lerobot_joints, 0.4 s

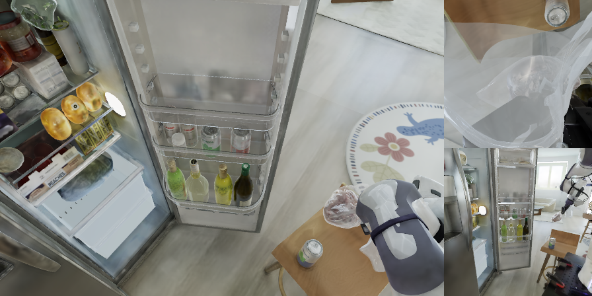R joints 13 9 -74 -127 41 145 -77, 331 -518 1014, 38 -18 -91, 27 96 -8, 9. Camera 299 -35 1710, 50 -35 -79, -58 -82 0
{"j1.pos": 12.5, "j2.pos": 8.9, "j3.pos": -73.8, "j4.pos": -126.8, "j5.pos": 40.9, "j6.pos": 145.2, "j7.pos": -77.2, "grip.pos": 10}

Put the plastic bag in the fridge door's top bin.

{"j1.pos": 5.9, "j2.pos": -12.7, "j3.pos": -55.1, "j4.pos": -132.3, "j5.pos": 10.7, "j6.pos": 157.2, "j7.pos": -38.4, "grip.pos": 0}
